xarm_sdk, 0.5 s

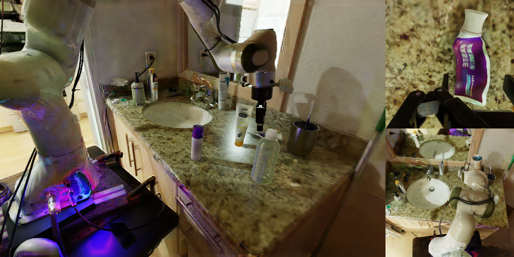R 606 -306 53, 5 -13 -99, -94 -35 0, 71. Camera -90 -573 384, 66 60 -45, 68 -73 2
arm.set_servo_cartesian([606.2, -305.7, 53.4, 179.9, -7.8, -69.4])
arm.set_gripper_position(684)

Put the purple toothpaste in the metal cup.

arm.set_servo_cartesian([607.0, -310.2, 12.8, 179.9, -8.2, -68.8])
arm.set_gripper_position(294)
